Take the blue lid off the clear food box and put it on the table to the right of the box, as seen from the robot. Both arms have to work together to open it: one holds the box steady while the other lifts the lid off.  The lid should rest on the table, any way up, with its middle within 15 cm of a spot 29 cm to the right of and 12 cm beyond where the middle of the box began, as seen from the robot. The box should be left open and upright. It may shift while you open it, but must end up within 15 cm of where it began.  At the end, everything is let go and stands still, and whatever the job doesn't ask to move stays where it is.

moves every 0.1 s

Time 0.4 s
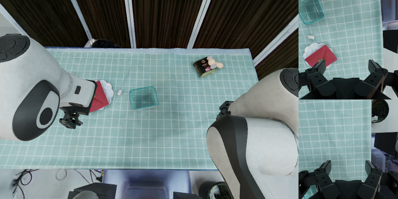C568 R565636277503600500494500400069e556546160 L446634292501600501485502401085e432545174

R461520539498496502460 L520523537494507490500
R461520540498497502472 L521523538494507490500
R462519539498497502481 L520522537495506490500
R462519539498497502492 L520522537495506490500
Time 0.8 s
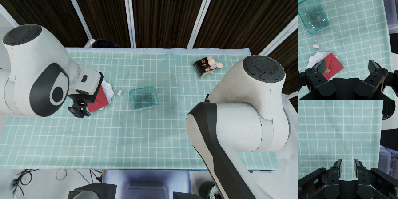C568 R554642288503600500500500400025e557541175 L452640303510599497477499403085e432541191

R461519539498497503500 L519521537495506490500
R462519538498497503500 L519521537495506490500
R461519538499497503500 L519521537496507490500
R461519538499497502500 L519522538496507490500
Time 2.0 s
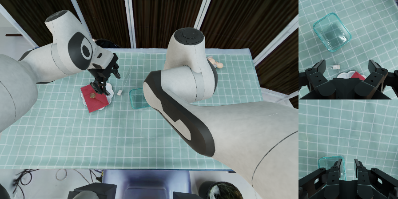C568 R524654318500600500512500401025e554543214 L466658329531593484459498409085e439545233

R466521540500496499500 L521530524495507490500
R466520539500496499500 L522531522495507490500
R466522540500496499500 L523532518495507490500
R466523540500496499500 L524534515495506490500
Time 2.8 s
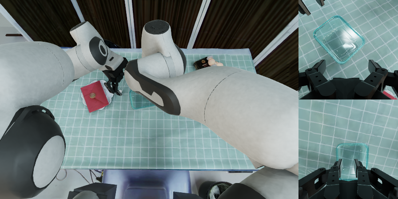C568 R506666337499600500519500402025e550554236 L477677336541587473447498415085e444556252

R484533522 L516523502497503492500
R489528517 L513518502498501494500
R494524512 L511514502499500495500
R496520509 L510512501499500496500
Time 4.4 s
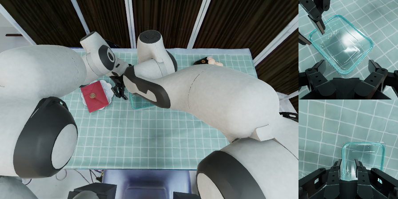C568 R503680341499600500520500402025e547562246 L483687335545584470445500416085e446561258

R499505503
R499503502
hold
hold
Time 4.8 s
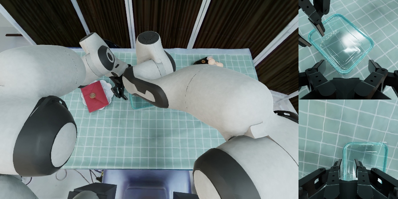C568 R502681342500600500520500402025e546563247 L482687335546584470445500416085e445561259

R501498500
R501498499
R501499498
R501499498
R501499498
R501499498
R501499498
R501499498
R501499498
R501499498
R501499498
R501499498
R501499498
R501499498
R501499498
R501499498
R501499498
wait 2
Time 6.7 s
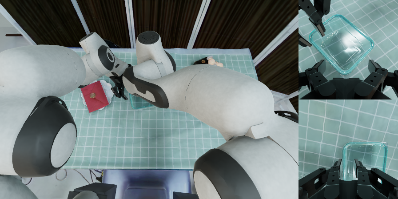C568 R502681342500600500520500402025e547562246 L483687335546584470445500416085e445561259

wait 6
R498505503 L500505501
R497509505 L501509502
R497513506 L501513504
R496516508 L501516506
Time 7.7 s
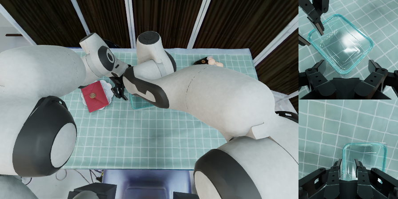C568 R503681342500600500520500402025e547562246 L482687334545584470446500416085e445561259

R495517509 L501517507
R495517511 L502517507
R494517513 L503516508
R495513514 L503513509
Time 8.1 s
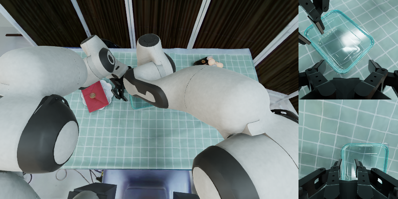C568 R502684341500600499520499402025e546564248 L482690334545584470446499416085e445562260

R495512514 L504510509
R495512513 L504508509
R496512512 L504507509
R496512512 L504507509
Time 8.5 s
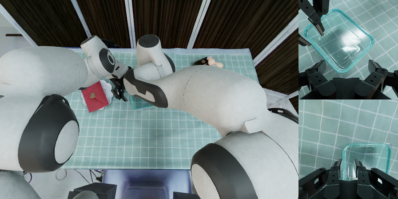C568 R502686342500600499520499402025e546564249 L482691334545584470446499416085e445562260

R496510512 L504507509
R496509512 L504507508
R496507512 L503506507
R496507512 L502504504
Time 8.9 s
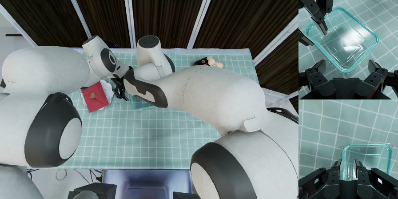C568 R502686342500600499521499402025e546565249 L483693336545584470445500416085e446564262

R496507511 L500501502
R497507510
R497506507 L499497499
R498503504 L499497499
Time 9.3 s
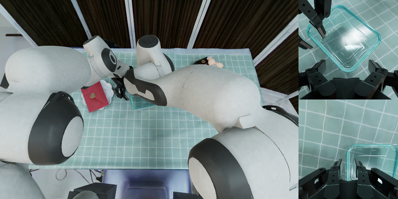C568 R502688345499600500520500402025e546567251 L483693337545584470445500416085e446565263

R498500501 L499497498
L499497498
R500501497 L499497498
R501501497 L499497498
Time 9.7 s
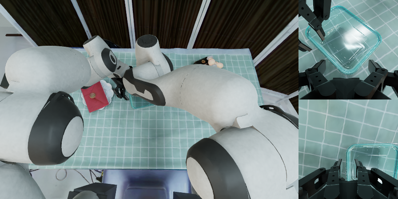C568 R501688345500600501520501402025e545567251 L483693337545584470445500416085e446565263

R501500498 L499497498
R501500498 L499497498
R501500498 L499498498
R501500498 L499498497
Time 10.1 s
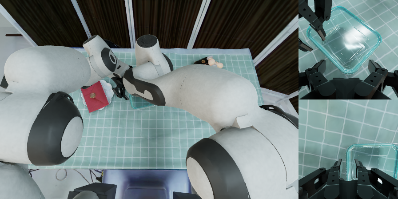C568 R501688345500600501520501402025e545567251 L483693337545584471445500416085e446565262

R501500498 L499499497
R501500498 L500500496
R501500498 L500500496
R501500498 L500500497
R501500498
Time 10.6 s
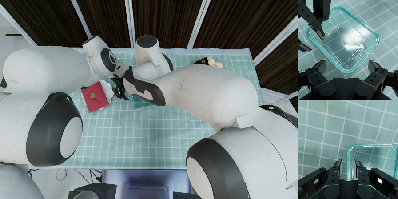C568 R501688345500600500520500402025e545567251 L483693337545584470446500416085e446565262

R501500498
R501500498
R501500498
hold
R501500499499500500475
R501500499499500500475
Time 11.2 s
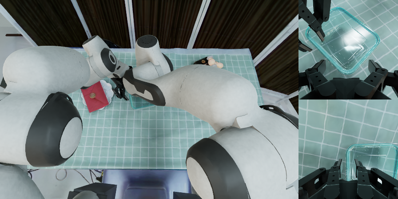C568 R501688345500600500520500402017e545567251 L483693336546584470445500416085e446564262

R501500499499500500475
R501500499500500500490
R501500499500500500491
R501500499500500500491
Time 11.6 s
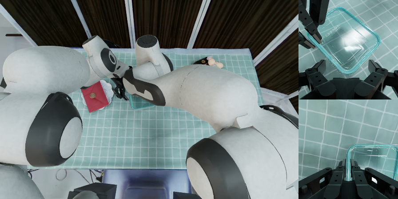C568 R501688345500600500520500402009e545567251 L483693336546584470445500416085e446564262

R501500499500500500491
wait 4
L500500500500500500488
L500500500500500500488
L500500500500500500489
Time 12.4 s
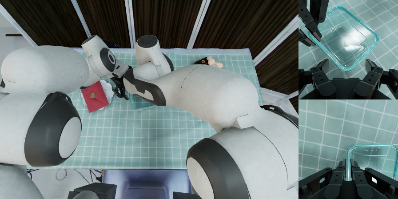C568 R502688345500600500520500402008e545567251 L482692337546584471446500416073e445564262

R498500500 L502501499
R498500500 L503502499
R497500500 L502502499
R497500500 L502502499
R497500500 L502502499
R497500500 L502502499
R497500501 L501502500
R496494501501500501491 L501502500
R495489501503500501491 L501503500
R495486501505500502491 L501503500
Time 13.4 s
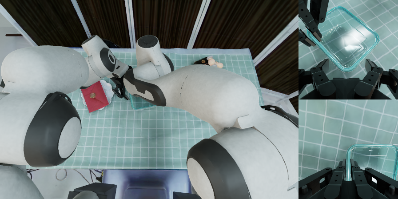C568 R502688344501600500520500402008e545567250 L483692336546584470446500416073e445564262

R495483501508500502491 L501504500
R495480501510500503491 L501504501
R495478500511500503491 L500504501
R495478500510500502491 L500503502
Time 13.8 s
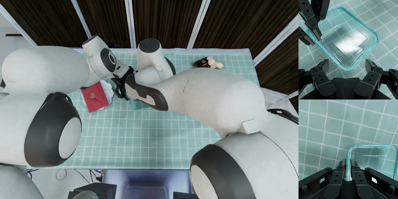C568 R502687344499600505521505402008e546564248 L483692336546584470445500416073e445564262

R495477501509500502491 L499503502
R495477502507500502491 L499503503
R496477502506500501491 L498503503
R496481503504500501491 L498503504
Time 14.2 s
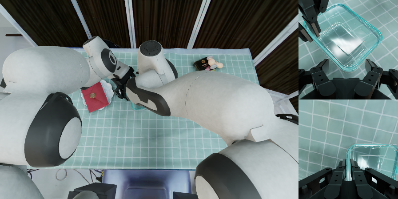C568 R502683343498599511521511403008e547561245 L483693335546584470445500416073e446564262

R497483503501500500491 L498503504
R499484503499500500491 L497502505
R499486503 L498501505
R498487504 L498500504
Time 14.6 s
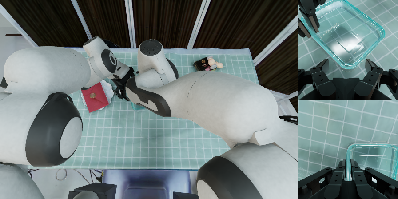C568 R503682342499599510521510403008e547560244 L483693336546584470445500416073e446565262

R497488505 L498500504
R496488505 L499500503
R496488506 L499500502
R496488506 L499500501
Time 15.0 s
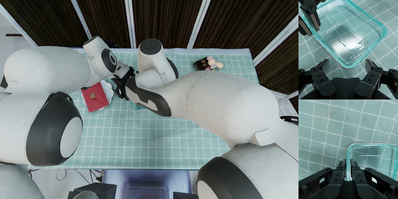C568 R503681342499599510521510403008e547560243 L483693336545584471445500416073e446565262

R496490505
R497493503
R498497501
hold
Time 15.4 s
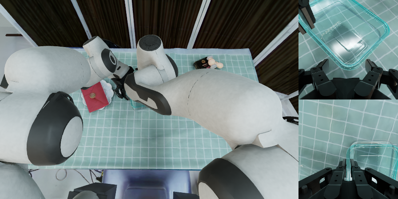C568 R502678343498599510520511403008e547559243 L483694337545584471446500416073e446565262

hold
hold
hold
hold
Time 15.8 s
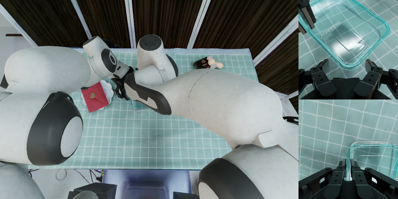C568 R502678343498599510520510403008e547559243 L483694337545584471446500416073e446565262

hold
hold
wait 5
R513499503
R525496506499500500491
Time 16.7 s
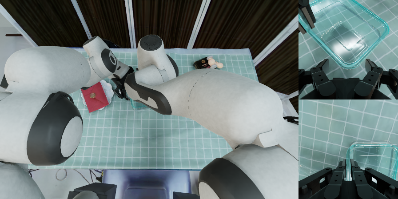C568 R502678343498599510521510403008e547559243 L483694336545584470445500416073e446565262

R539494509
R547491510498500499491
R549489510
R547489509498501499491
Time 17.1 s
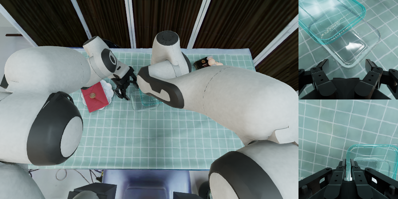C568 R515678346498600508521508403008e551559244 L483693336546584470445500416073e446565262

R546489509
R544490509498500499491
R545491510 L498494501
R545492511498500498491 L496488502
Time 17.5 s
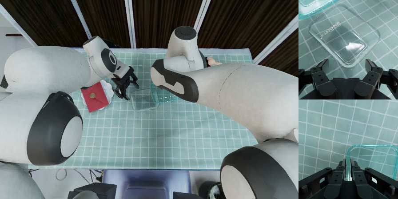C568 R529677349498600506521506402008e556559244 L483693336546584470445500416073e446565262

R546493512 L494484503
R545496513 L493477504500500500512
R545500514499500499491 L492473503500500500512
R544503514 L491471503500500501511
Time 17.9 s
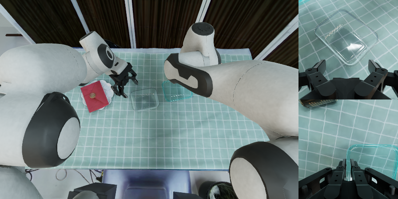C568 R546676351499600504521505402008e561559244 L482687338547583470445501416085e445563261

R541513515 L488467503
R538522515 L486464503
R535529516 L484463503499499503500
R529536516 L483464503499499504500
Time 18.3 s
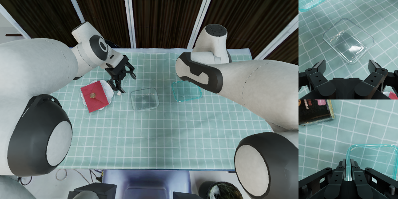C568 R558681353499600502521502402008e564562247 L480677341549582471446503416085e443560258

R524538517 L484468502499500504500
R519536517 L486473501498500505500
R513527515 L488481499498500505500
R510522515 L489487499498500505500
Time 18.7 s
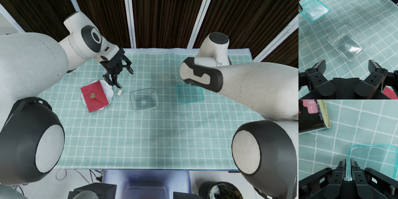C568 R564692354499600502521502402008e567567252 L477668342549582471445503416085e442558255

R509517514 L490490499499500505500
R509514513 L490492499499500505500
R509513513 L491493498498499505500
R508511512 L491493498498499505500
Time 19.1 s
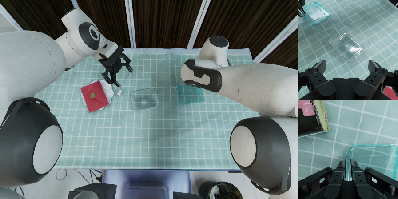C568 R565696354498600502520502402008e568569254 L477666343549582471445504416085e441557255

R507509512 L491495497498499505500
R505509511 L491497497499500505500
R504509511 L492498497499500505500
R503508511 L492499496499500505500
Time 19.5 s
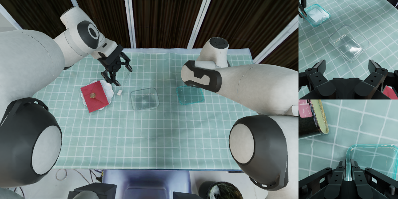C568 R566698355498600502520502402008e568571255 L476665343549582471446503416085e441557254

R503508511 L493499496499500505500
R504507511 L493500496499500505500
R504505511 L495499497499500504500
R504504510 L497499497
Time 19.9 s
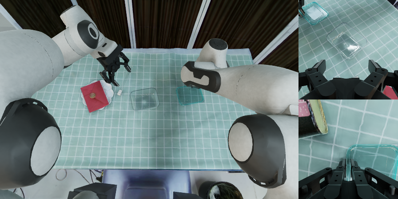C568 R566700355498600502520502402008e568572256 L474664342546584470445501416085e441557254

R504503510 L500500498
R503502510
R503502510 L501501499
R503502510
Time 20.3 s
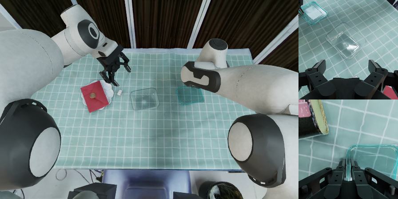C568 R566700356498600502520503402008e568572256 L474664342545584470445500416085e441557254

R503502509
R502502506
R501501504
hold
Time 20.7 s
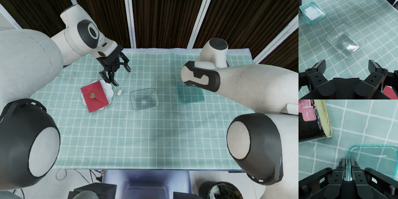C568 R567700357499600504520504402008e568573257 L474664342546584470445500416085e441557254

hold
hold
hold
hold
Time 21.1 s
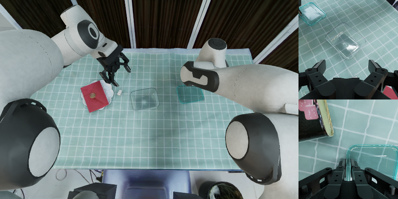C568 R567700358499600504521504402008e568573257 L474664342546584470445500416085e441557254

R501500499499501500517
R501500499499501500517
R501500499499501500517
R500500499499501500508
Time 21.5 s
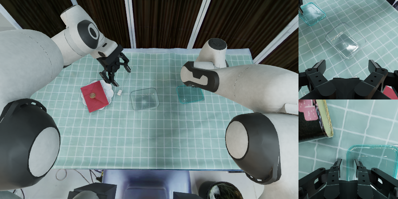C568 R567701358500600504521504402025e568573257 L474664342546584470445500416085e441557254

hold
hold
R499499499
R499499498
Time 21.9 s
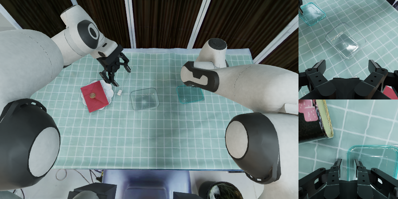C568 R567701358500600504521504402025e568573257 L474664342546584470445500416085e441557254

R499499498
R499499498
hold
R499489499
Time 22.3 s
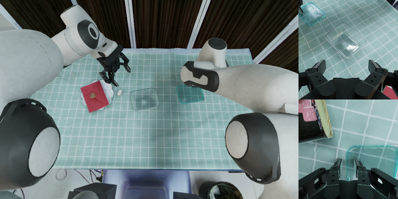C568 R567701358500600503520503402025e568573257 L474664342546584470445500416085e441557254

R499479499
R499461499500500500540
R499445498500500500540
R499433496500500500540
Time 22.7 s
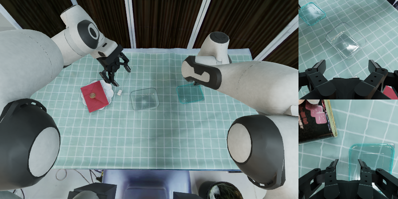C568 R567694359500600503521503402038e567571255 L474664342546584470445500416085e441557254

R499428494500500501540
R499436493500500501533
R499446492500500502521
R498468492500500503508
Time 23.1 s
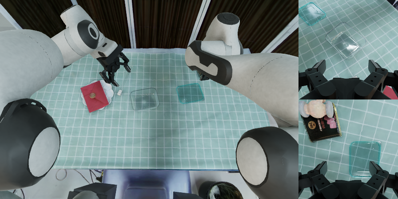C568 R568673359502600503521503402084e566563248 L474664342546584470445500416085e441557254

R498485493500500503500
R497497494500500504500
R497501494500500504500
R497501494500500504500
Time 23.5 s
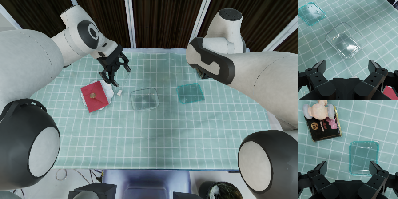C568 R568670359502600503521503402085e566561247 L474664342546584470445500416085e441557254

R497501494500500504500
R498501495500500503500
R499500496
R499498497
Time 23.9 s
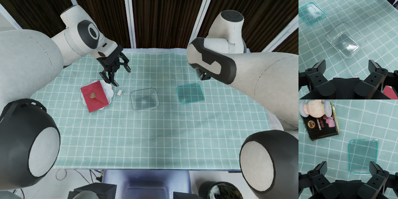C568 R567671358500600502520502402085e566561246 L474664342546584470445500416085e441557254

R499497499
R499497500
R500497500
hold
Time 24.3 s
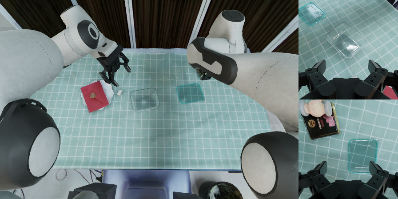C568 R567670357499600503521503402085e566561246 L474664342546584470445500416085e441557254

hold
hold
hold
hold
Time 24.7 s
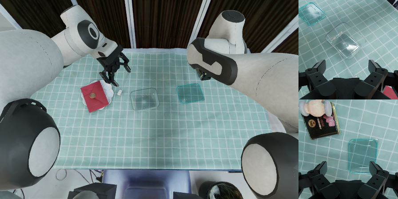C568 R567670357499600503521503402085e566560245 L474664342546584470445500416085e441557254

hold
hold
hold
hold
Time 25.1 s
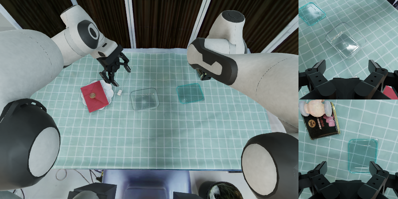C568 R567670357499600503521503402085e566560245 L474664342546584470445500416085e441557254

hold
hold
hold
hold
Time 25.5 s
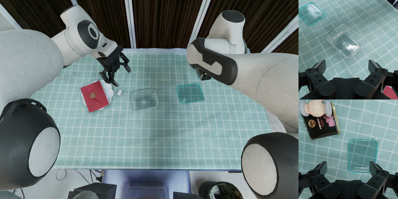C568 R567670357499600503521503402085e566560245 L474664342546584470445500416085e441557254

hold
hold
hold
hold
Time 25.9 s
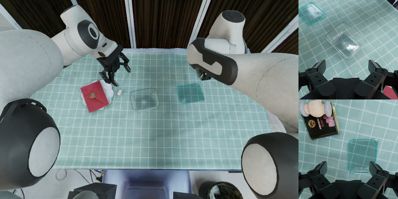C568 R567670357499600503521503402085e566560245 L474664342546584470445500416085e441557254

done
